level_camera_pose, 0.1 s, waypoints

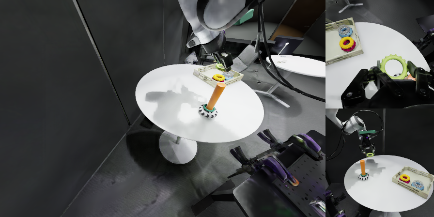R 291 190 457, 68 72 9, 12 1 -99, 66. Camera 437, 1 72 69, 100 -1 0
R573548364568572509512501401066

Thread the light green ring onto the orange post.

R572547354571570508511500401026
